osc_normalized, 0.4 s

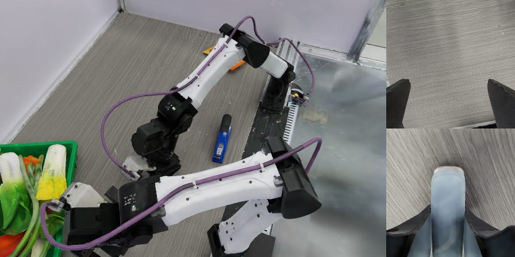R 246 150 20, 17 35 -92, 91 -42 1, 29. L 241 399 167, 54 -12 -83, -17 -98 3, 86. Camera 4 561 868, 20 -57 -80, -94 -34 0

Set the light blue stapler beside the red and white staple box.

[0.135, -0.129, 0.003, -0.008, -0.026, -0.677, 1.00, 0.000, 0.000, 0.000, 0.000, 0.000, 0.000, -1.00]
